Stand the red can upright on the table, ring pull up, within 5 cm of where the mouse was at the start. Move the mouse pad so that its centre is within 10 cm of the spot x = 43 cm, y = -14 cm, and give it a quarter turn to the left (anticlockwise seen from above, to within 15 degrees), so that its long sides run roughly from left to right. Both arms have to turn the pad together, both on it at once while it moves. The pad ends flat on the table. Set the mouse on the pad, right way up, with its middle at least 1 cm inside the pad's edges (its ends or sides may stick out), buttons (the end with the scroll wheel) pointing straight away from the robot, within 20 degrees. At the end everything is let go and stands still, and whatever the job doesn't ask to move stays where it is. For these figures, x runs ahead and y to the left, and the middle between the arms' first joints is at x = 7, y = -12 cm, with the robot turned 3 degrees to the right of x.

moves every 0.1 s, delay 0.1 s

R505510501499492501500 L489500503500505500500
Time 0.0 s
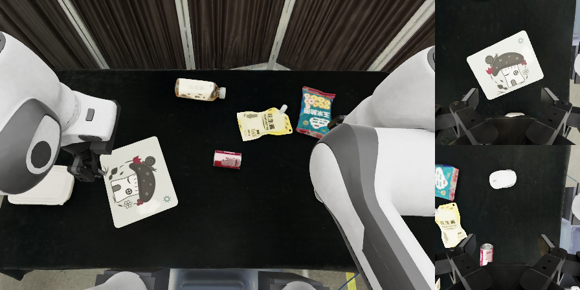C569 R561637291499600501494501400085e557555171 L439638297501600501495501400085e432555177

R509519501498484502500 L479500505499509501500
R514529502497477503500 L469500508499514501500
R516536502497473503500 L463500510498516501500
R516539502496471503500 L461501512498517502500
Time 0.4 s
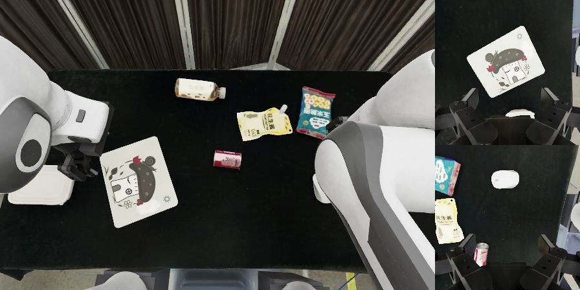C569 R563641291497600499508500400085e558554174 L434638297501600502487502401085e431555178

R514540501496470502500 L460502513497517502500
R514539501496470502500 L460503514497517502500
R514538502497470502500 L460503514497517502500
R514538502497470503500 L460503514497518502500
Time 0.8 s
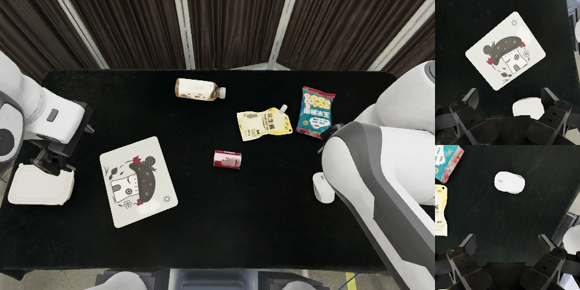C569 R568651291495600495535497406085e562551181 L424637300501600501471501404085e429554181

R514538502497470503500 L460503514497518503500
R514538501496470503500 L460503514497518503500
R514538501496469503500 L460503515497517503500
R514538501496469503500 L470503512497513502500
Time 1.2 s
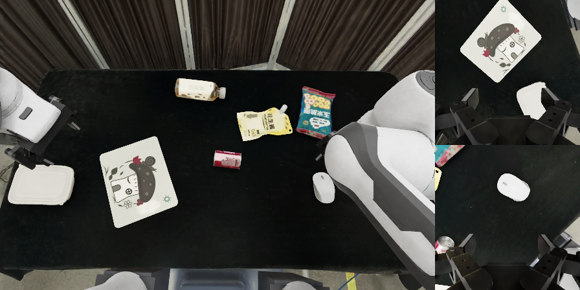C569 R573660292494599490560496420085e564549189 L413637302499600500455499410085e428552185

R515538502497469502500 L480503510498508502500
R515537503497470502500 L489503507498505501500
R515537503496470502500 L493503505498503501500
R515537503496470502500 L494503504
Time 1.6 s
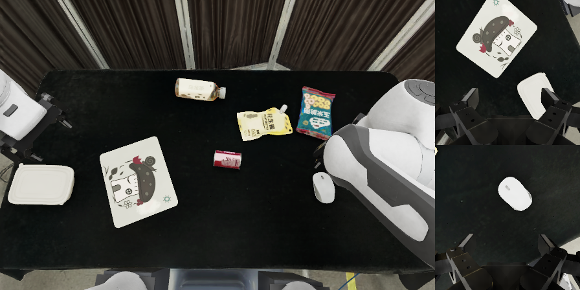C569 R577670292495599486580496440085e566547199 L409637304498600499449498414085e427551188

R517537504496470502500 L494502504
R518536505496470502500 L495502503
R518536505496470502500 L496502502
R518534505496471502500 L497501501
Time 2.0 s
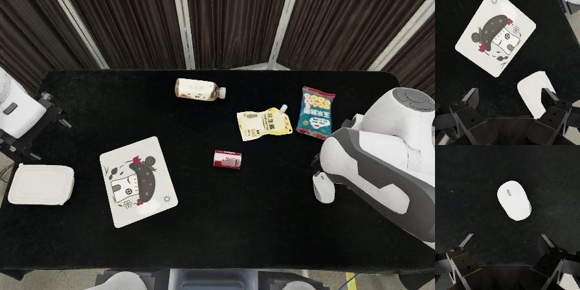C569 R581680292496598482594497465085e566547210 L408638305498600498448497415085e427551190

R516531505496474501500
R514527505496478501500
R510519504497484500500
R508515504498487500500
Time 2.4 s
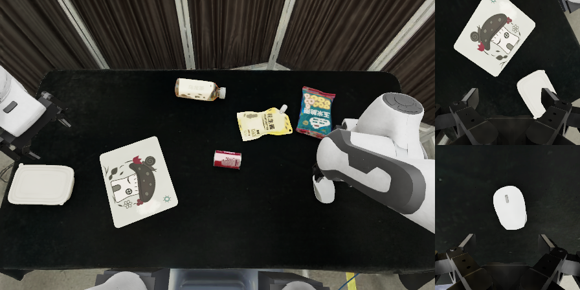C569 R585688293499598478599499488085e566548220 L407638305498600497448496415085e427550191

R507513504499488501500
R507512503499489501500
R507512502499489501500
R506512502499490501500
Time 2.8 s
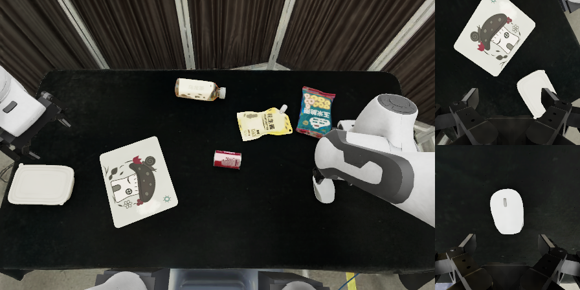C569 R587691293500597477600499498085e565548225 L407638305498600497448496415085e427550191

R505512502499490501500
R505511502499491500500
R504509502499493500500
R503506502499496500500
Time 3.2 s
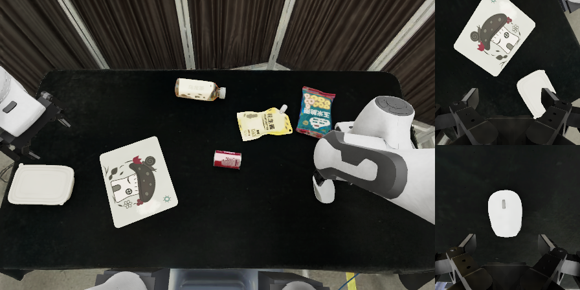C569 R588694293501597476600500506085e565549228 L407638305498600497448496415085e427550191

R502504502499497500500
R501503502
R501503501
R500503501
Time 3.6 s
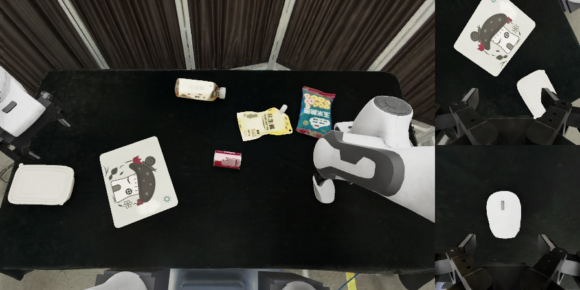C569 R589694294502597476600500507085e565549229 L407638305498600497448496415085e427550191

R500503501
R500502501 L501501499
L501501499
L501501498
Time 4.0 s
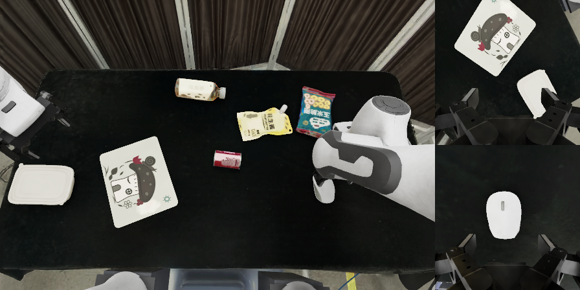C569 R589695294502597475600500509085e564550230 L407638305498600497448497415085e427550191

L501501498
L501501499
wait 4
R498511501500498500500
R497520502500496500500
R497523502500496500500
